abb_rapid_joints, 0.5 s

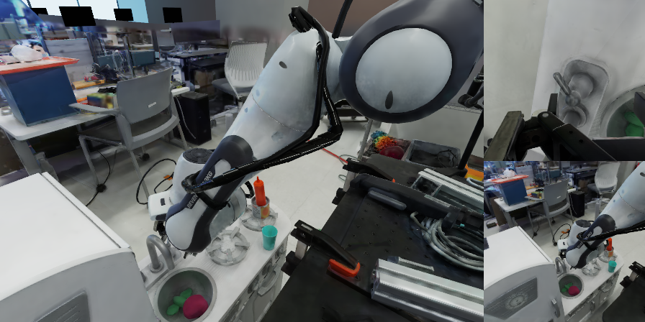R joints 13 95 2 -58 8 171 -102, 697 182 61, 28 13 -95, -91 -27 -31, 76. Camera 239 421 642, 56 -65 -52, -76 -65 0
MoveAbsJ [12.8,95.4,2.1,-57.6,7.8,170.9,-102.2], vmax, fine, tool0;
g_MoveTo 76.2;

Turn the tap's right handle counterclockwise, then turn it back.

MoveAbsJ [14.1,98.6,0.8,-52.4,8.5,167.6,-99.5], vmax, fine, tool0;
g_MoveTo 75.6;
